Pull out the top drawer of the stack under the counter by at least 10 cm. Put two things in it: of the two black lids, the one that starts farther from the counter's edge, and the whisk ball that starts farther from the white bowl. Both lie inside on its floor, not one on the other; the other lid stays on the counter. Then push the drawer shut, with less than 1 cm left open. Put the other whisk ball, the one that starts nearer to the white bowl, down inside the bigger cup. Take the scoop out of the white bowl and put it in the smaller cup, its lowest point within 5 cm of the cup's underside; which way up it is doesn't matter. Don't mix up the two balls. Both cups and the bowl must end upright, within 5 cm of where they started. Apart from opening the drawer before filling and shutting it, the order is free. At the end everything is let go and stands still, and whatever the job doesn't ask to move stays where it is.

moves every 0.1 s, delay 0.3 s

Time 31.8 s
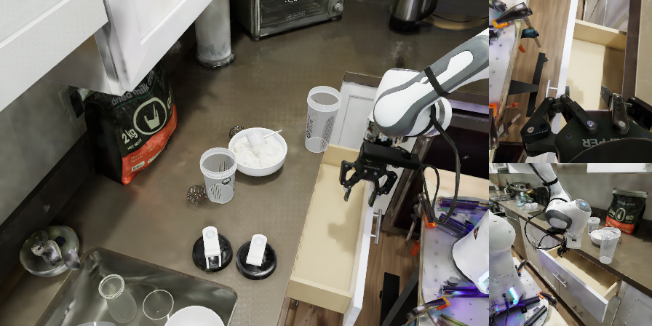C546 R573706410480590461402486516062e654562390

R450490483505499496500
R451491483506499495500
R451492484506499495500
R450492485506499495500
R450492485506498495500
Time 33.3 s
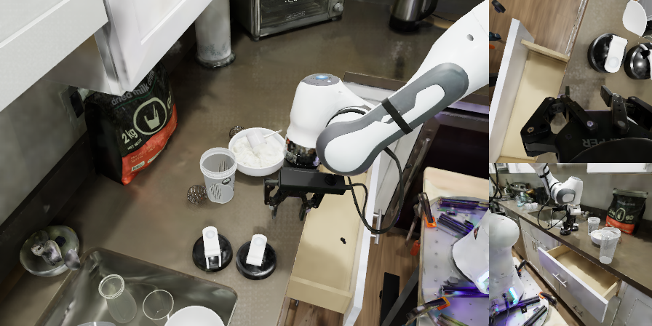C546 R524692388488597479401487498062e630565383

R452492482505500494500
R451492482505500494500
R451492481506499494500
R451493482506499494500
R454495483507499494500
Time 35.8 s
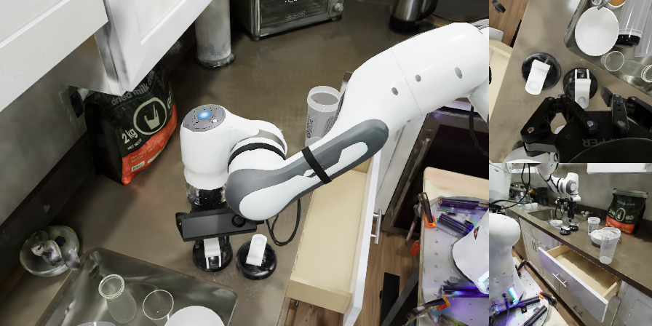C546 R482689370498600497402497482062e597584374

hold
hold
hold
hold
hold
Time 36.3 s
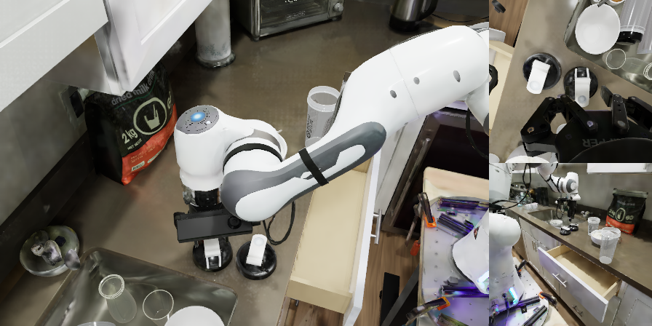C546 R482689370500600499401500484062e596585373

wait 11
R502507497500498500500
R503516494501496500500
R503526493501496500500
R502534494501495501500
R498535496500496502500
R496534499500497502500
R495524500
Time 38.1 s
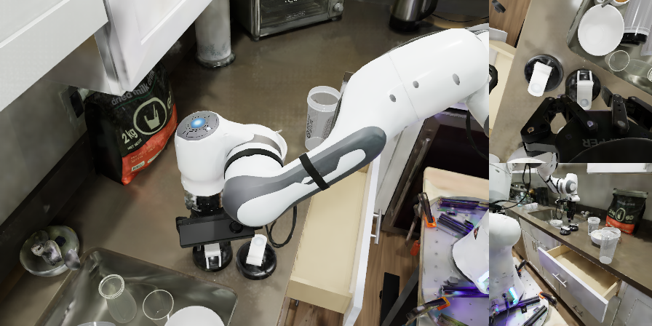C546 R484692369502600500401502483062e596585372

R494515500
R493509500500498502500
R493506500500498503500
R495505500
R497505500
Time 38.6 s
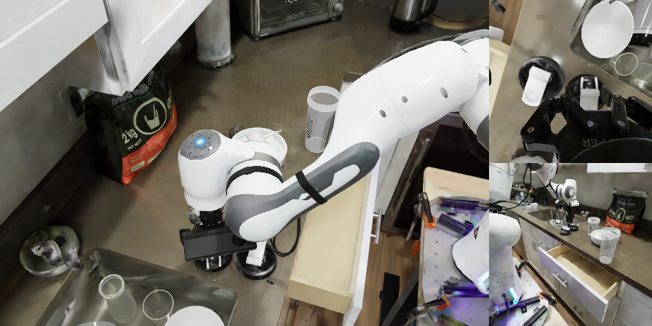C546 R484700369502600500402502481062e594587372

R499504501500500500460
R500502501500500500460
R500500501500500500460
R500499501500500500460
R500499501500500500460
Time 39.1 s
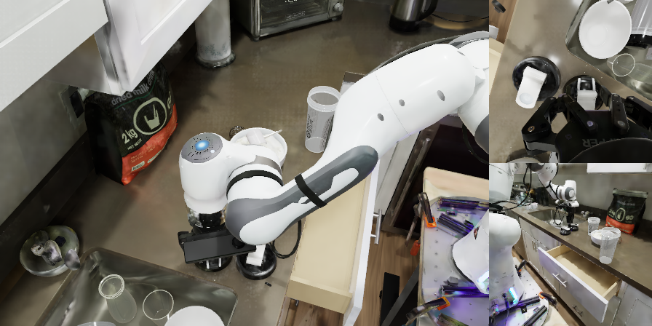C546 R483701368500600500402500480054e593588371

R500499501500500500460
R500499501500500500460
hold
hold
hold
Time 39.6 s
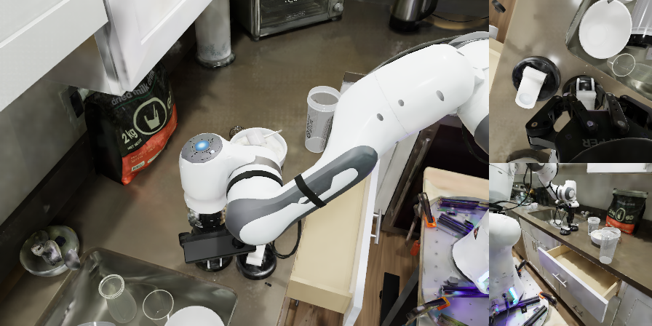C546 R483701368500600500402500480044e593588372

hold
R499488501
R498476502
R500458505
R504442509
R521446510499496498490
R535455511499492497490
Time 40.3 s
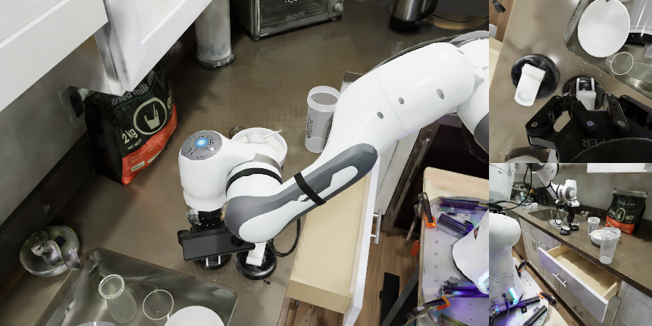C546 R482699369499600501402499480044e594587372

R548471511500491497490
R557483510500490497490
R561489509500490497490
R561490509500490498490
R559490510500490499490
